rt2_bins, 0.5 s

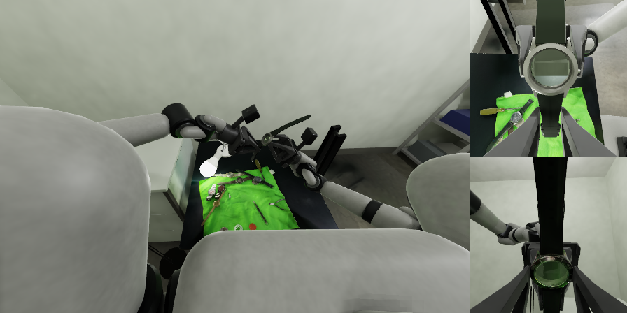R 432 -53 407, -6 77 64, 100 8 -1, 41. L 428 -9 382, 7 -83 -56, -100 -9 0, 19. Base. Camera 63 62 710, 70 0 -71, -1 -100 0

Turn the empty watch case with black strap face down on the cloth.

0 129 130 126 201 133 129 255 131 134 138 178 129 130 218 128 128 128
